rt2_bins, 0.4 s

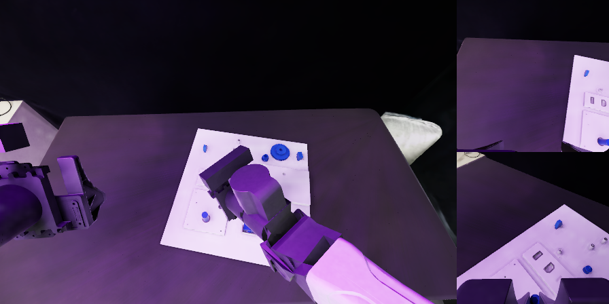R 372 -2 100, 69 47 -55, 57 -82 0, 10. L 333 243 231, 73 -1 -68, -1 -100 0, 74. Camera 210 -1 554, 52 -5 -85, -9 -100 0

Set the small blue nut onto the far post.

0 125 131 119 124 134 130 255 128 128 128 128 128 128 1
